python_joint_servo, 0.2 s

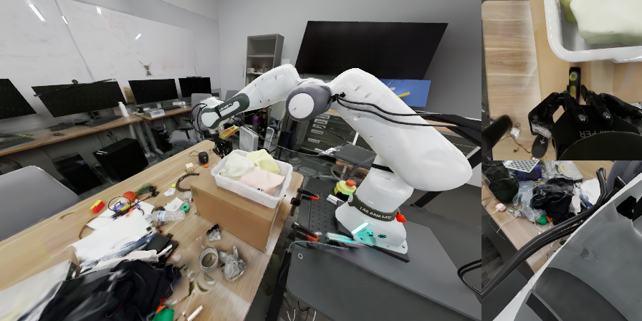R joints -3 57 -3 -62 -1 105 -1, 703 -68 308, -25 -1 -97, 5 100 -3, 26. Camera 272 515 789, 39 -72 -58, -87 -49 2
arm.servo_j([-0.050, 0.993, -0.053, -1.082, -0.016, 1.838, -0.014])
arm.gripper.move(0.026)

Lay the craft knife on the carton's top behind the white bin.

arm.servo_j([-0.064, 0.998, -0.041, -1.107, -0.014, 1.889, -0.065])
arm.gripper.move(0.000)
